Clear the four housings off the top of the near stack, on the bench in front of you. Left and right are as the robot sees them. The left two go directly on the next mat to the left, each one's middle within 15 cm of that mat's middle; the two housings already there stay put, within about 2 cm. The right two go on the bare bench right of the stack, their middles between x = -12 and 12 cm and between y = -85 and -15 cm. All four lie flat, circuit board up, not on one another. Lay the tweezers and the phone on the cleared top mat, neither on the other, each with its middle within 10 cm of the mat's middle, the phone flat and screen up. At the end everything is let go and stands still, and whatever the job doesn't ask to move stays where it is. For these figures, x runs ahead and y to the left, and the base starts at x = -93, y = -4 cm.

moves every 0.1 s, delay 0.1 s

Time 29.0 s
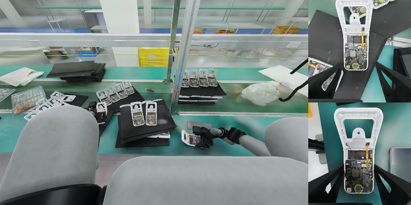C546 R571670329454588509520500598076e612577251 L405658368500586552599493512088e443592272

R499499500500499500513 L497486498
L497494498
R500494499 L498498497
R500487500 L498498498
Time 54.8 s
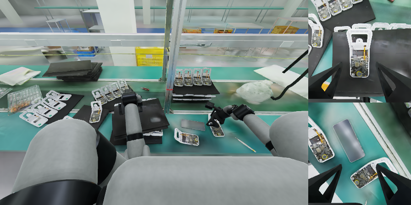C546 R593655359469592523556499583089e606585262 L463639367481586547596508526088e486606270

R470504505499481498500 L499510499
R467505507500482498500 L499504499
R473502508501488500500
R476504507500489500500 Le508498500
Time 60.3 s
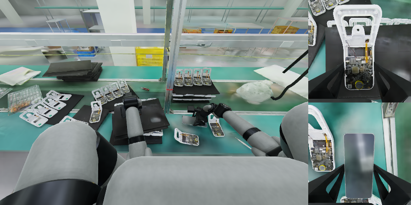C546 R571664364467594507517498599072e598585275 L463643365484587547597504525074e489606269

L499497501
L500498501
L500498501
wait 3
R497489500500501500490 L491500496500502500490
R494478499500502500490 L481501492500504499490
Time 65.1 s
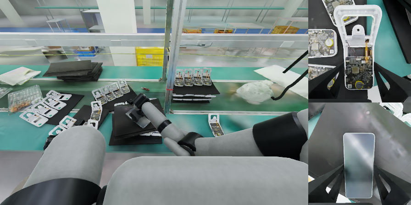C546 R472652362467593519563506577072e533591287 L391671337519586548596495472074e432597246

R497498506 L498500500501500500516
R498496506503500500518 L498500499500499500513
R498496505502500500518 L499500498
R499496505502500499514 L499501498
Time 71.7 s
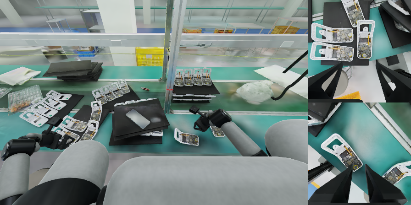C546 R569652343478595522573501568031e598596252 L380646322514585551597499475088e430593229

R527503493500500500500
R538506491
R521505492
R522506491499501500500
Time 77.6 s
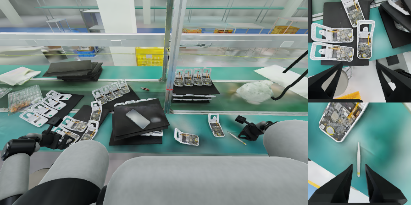C546 R642668337485597521578499563031e607587253 L380646322514585551597499475088e431593229

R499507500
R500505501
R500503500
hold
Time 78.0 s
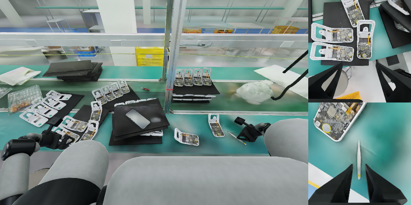C546 R642671337485597520578499563031e607588255 L380646322514585551597499475088e431593229

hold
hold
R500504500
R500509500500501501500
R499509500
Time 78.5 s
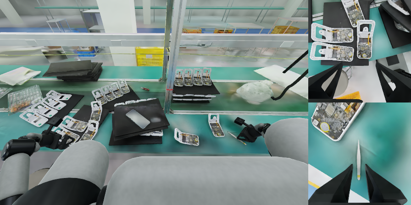C546 R642672337485597520578499563031e606588255 L380646322514585551597499475088e431593229

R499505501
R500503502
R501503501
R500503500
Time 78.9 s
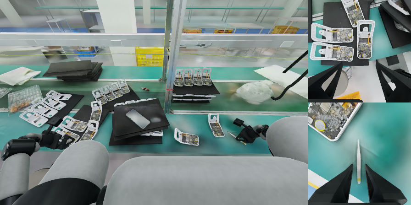C546 R642675337484597521578499562031e605588257 L380646322514585551597499475088e431593229

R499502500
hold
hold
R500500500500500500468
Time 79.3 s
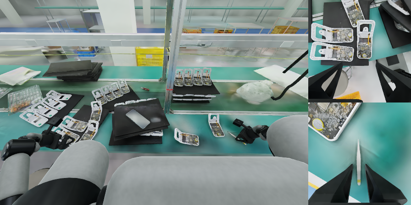C546 R642676337484597521578500562031e605588258 L380646322514585551597499475088e431593229

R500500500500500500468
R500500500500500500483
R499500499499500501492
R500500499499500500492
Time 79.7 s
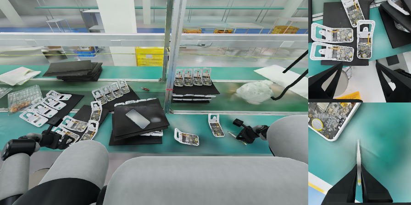C546 R642676337484597521578500562008e605588258 L380646322514585551597499475088e431593230

R500500499500500500492
R500495499
R500488500
R501481499
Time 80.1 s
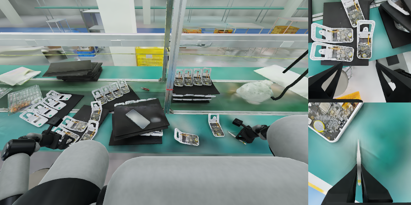C546 R640675338484596521577499564008e606588257 L380646322514585551597499475088e431593229

R506476497
R505476497
R503479497
R502489496
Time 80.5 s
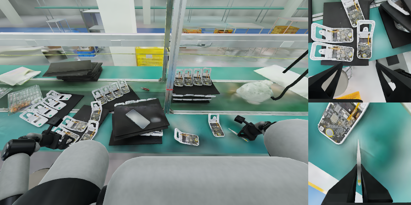C546 R641667339484596522577498563008e607587254 L380646322514585551597499475088e431593229

R503495496
R502498497
R502497498
R502496499
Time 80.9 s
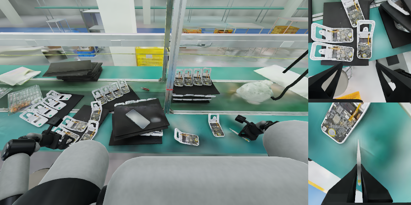C546 R641666338484596521577499563008e608587252 L380646322514585551597499475088e431593229

R502496499
R502497499
R501498499
R501498500
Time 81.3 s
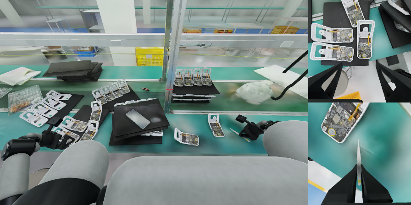C546 R641666338484596521578499563008e608587252 L380646322514585551597499475088e431593229

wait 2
R490497502
R480495504
R469494506
R465495505499499501492
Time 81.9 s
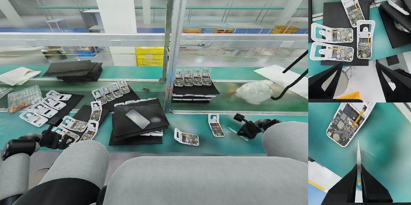C546 R635663339484596521578499562008e608588251 L380646322514585551597499475088e431593229

R464496506
R463496506
R463496506
R463496506
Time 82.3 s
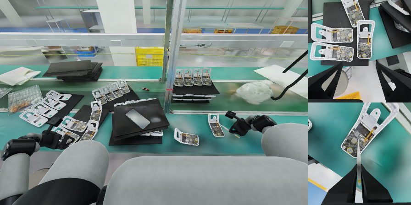C546 R621660342483596520578501563008e607589250 L380646322514585551597499475088e431593229

R478498504
R479497506
R473495507501500500492
R461494510
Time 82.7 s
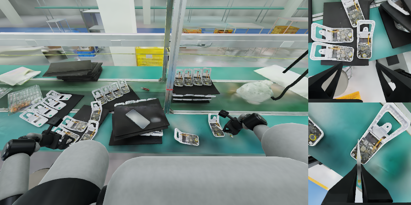C546 R610660342482597519578503563008e605590250 L380646322514585551597499475088e431593230

R478494509
R480493509
R473493509
R461491512
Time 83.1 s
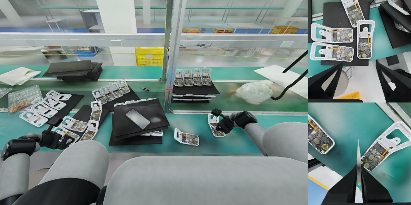C546 R599658344481596519578503563008e604591252 L380646322514585551597499475088e431593230

R477492510
R480491511
R474492511501500499492
R461490512
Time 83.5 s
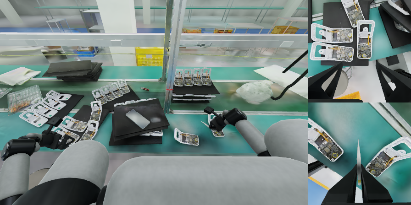C546 R588656346481596518577504563008e602592255 L380646322514585551597499475088e430593230

R478491511
R480491511
R473492511
R461491512
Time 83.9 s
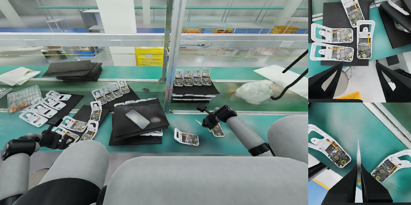C546 R579655348481596518577503563008e599593259 L380646322514585551597499475088e431593229

R477491511
R480489512
R473491511502500500492
R461490512
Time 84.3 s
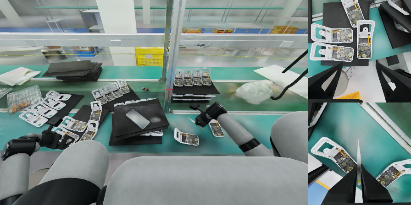C546 R568652351480596518577504564008e596594264 L380646322514585551597499475088e430593230

R477492510
R478492510
R473492511
R461490512
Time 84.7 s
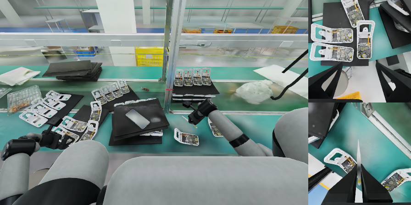C546 R557651353479596518577504564008e591595269 L380646322514585551597499475088e430593230

R476491511
R479490511
R472491510
R460489511501499500492
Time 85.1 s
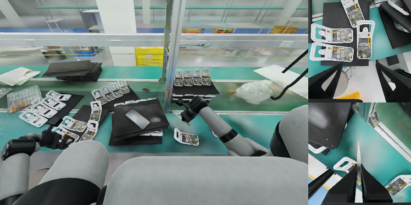C546 R547649355479596518577504563008e585595274 L380646322514585551597499475088e430593230

R474490510
R478490511
R473492511
R460489511502499501492
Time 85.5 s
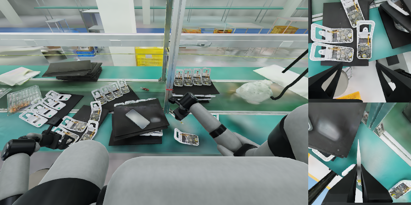C546 R534647358479596517577505564008e577595280 L380646322514585551597499475088e430593230

R473489510
R476491509
R469492507e487487521
R458488508e483485524
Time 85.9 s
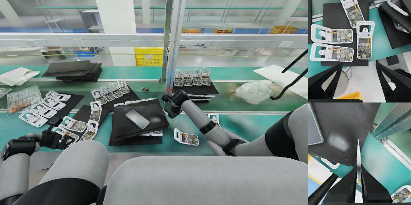C546 R523647360478596517577506563008e570594285 L380645322514585550597499475088e430593230

R472484511e489490518
R473487512
R467490510
R458489510501499501492
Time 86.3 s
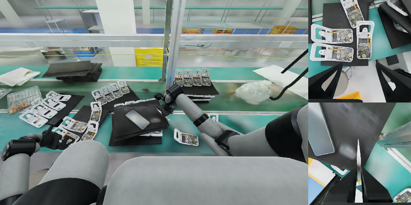C546 R513644360479596518578506563008e563591287 L379646320514585550597499474088e428593228

R471488509502499501492
R475492514503499500492
R472498517
R463497519e472485517
